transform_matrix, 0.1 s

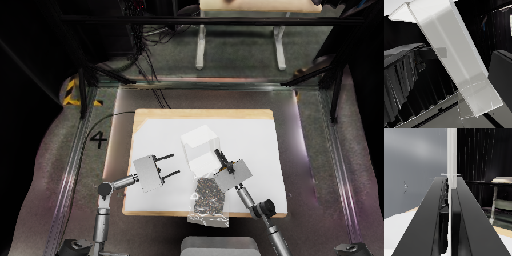R 495 -48 212, 85 50 17, 51 -86 -2, 2. L 445 146 193, 40 -91 -7, 89 37 27, 67. Camera 56 42 1292, 46 2 -89, 1 -100 -2
right matrix: -0.136 0.514 0.847 0.495 -0.103 -0.858 0.503 -0.048 0.985 -0.019 0.170 0.212; gripper: 0.002
left matrix: 0.223 0.890 0.397 0.445 0.171 0.366 -0.915 0.146 -0.960 0.272 -0.070 0.193; gripper: 0.067

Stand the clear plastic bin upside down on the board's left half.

right matrix: -0.143 0.515 0.845 0.496 -0.119 -0.857 0.502 -0.045 0.983 -0.028 0.184 0.213; gripper: 0.000
left matrix: -0.033 0.900 0.435 0.454 0.017 0.435 -0.900 0.141 -0.999 -0.022 -0.029 0.198; gripper: 0.068
